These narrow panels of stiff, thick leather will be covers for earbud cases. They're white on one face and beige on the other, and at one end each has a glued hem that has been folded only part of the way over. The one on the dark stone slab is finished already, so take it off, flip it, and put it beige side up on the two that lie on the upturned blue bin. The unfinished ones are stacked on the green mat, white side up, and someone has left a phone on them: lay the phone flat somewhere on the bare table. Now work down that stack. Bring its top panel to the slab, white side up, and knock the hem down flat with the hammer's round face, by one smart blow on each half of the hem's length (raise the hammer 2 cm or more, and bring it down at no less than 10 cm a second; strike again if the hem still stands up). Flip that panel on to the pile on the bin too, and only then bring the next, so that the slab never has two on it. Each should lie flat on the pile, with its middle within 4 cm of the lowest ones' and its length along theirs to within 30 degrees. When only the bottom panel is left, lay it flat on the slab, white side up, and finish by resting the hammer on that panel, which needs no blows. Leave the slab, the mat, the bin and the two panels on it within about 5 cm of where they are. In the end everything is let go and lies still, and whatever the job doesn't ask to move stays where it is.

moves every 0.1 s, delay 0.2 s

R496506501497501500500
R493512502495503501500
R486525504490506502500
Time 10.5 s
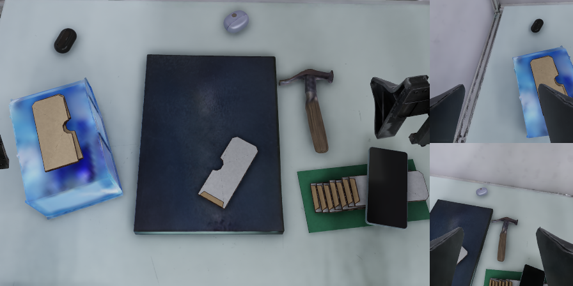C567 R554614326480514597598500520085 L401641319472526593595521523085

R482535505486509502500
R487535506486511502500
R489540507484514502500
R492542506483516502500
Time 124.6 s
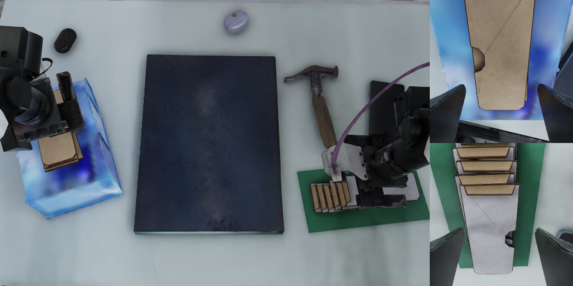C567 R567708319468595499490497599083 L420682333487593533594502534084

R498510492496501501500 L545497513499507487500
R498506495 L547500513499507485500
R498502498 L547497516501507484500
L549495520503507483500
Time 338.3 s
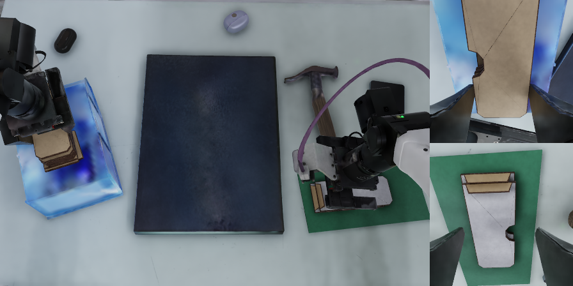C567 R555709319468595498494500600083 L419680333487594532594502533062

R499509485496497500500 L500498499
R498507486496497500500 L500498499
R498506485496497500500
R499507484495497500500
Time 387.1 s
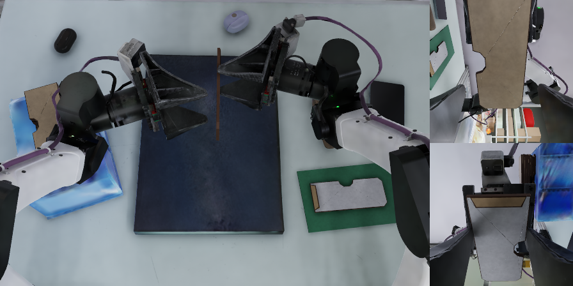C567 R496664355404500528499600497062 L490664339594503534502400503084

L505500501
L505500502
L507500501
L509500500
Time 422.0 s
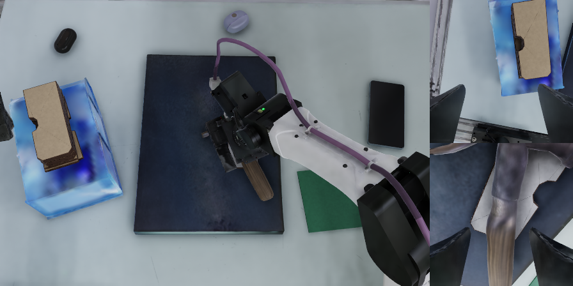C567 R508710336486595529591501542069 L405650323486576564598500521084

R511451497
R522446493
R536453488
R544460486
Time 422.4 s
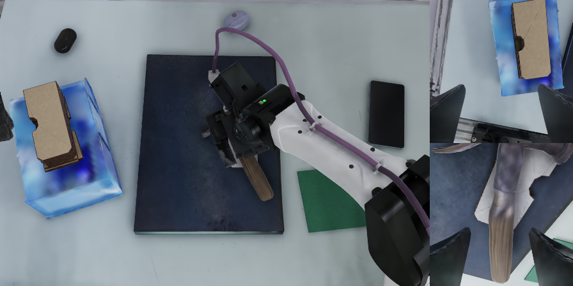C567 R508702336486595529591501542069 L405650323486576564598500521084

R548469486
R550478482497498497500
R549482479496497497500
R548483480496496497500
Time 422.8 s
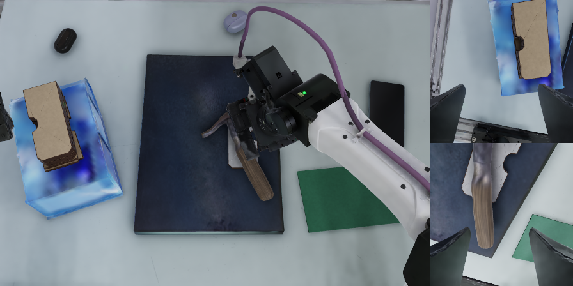C567 R519689334485593532592501540069 L405650323486576564598500521084

R536487484496496498500
R533489484496496498500
R529491484496496498500
R529493484495496498500
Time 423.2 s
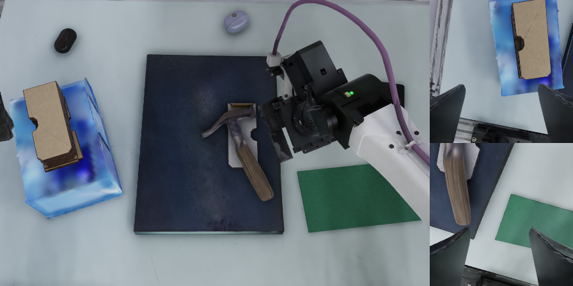C567 R531683331486594532592500539069 L405650323486576564598500521084

R527492485496497499500
R524493487496497499500
R518495487496497499500
R515497488496497499500
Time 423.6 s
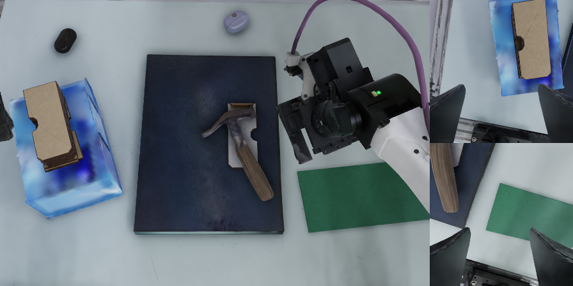C567 R538679329486594532592500540069 L405650323486576564598500521084

R513498489497497499500
R513497490497497500500
R513496490497498500500
R513497490497498500500
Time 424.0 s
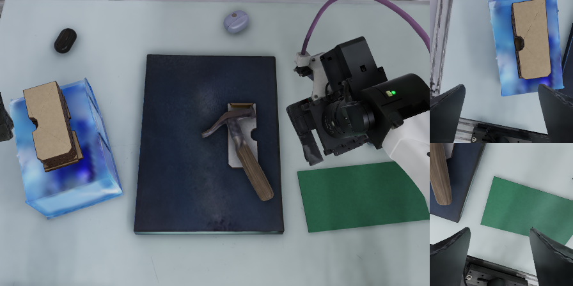C567 R542678328486594531591500541069 L405650323486576564598500521084

R511498490497498500500
R509499491497498500500
R506499492497498500500
R505501492497498500500
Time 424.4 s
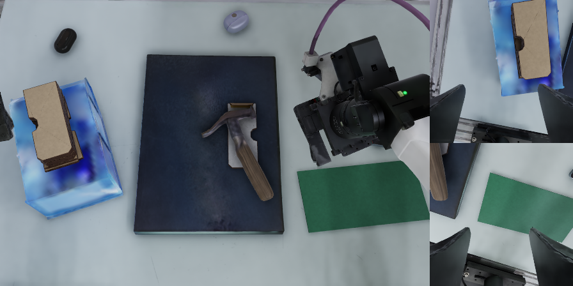C567 R544677327486594531591500541069 L405650323486576564598500521084

R504501493498498500500
R504501493
R504501493
R504500494
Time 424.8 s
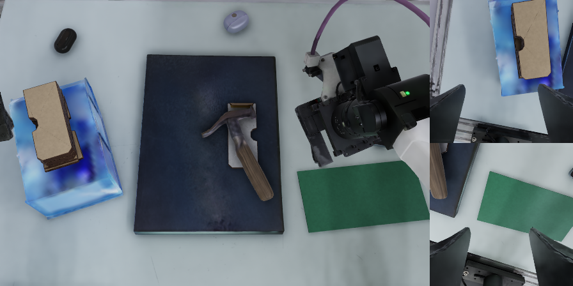C567 R544677327486594530591500541069 L405650323486576564598500521084

R503500496
R502501497
R500501499
hold
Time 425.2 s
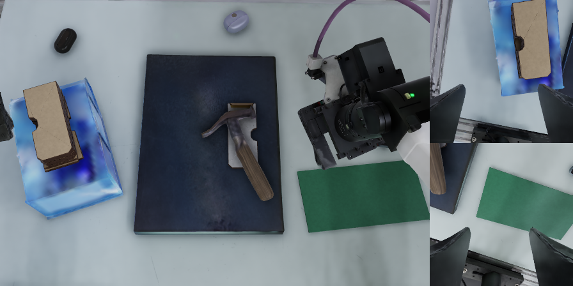C567 R545677325485595529591501542069 L405650323486576564598500521084

hold
hold
hold
hold
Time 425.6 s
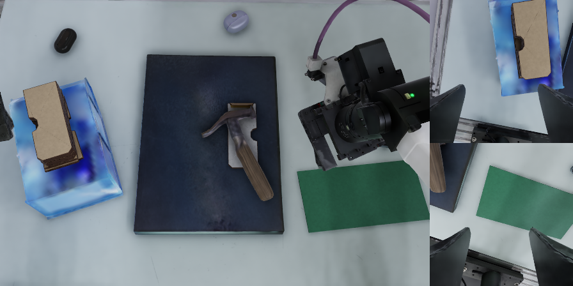C567 R546677325485595528590501543069 L405650323486576564598500521084

hold
hold
hold
hold
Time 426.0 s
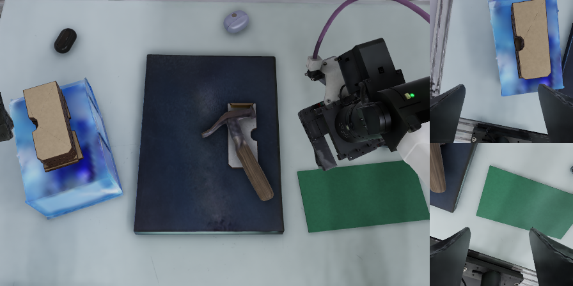C567 R546677325485595528590501543069 L405650323486576564598500521084

hold
hold
hold
hold
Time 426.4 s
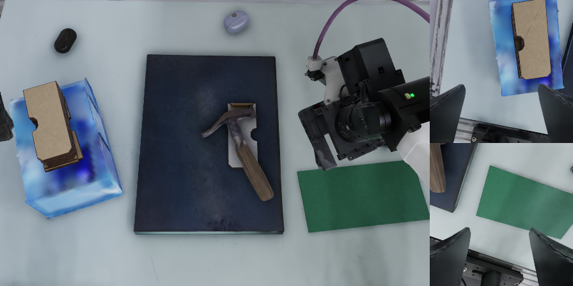C567 R546677325485595528590501543069 L405650323486576564598500521084

done
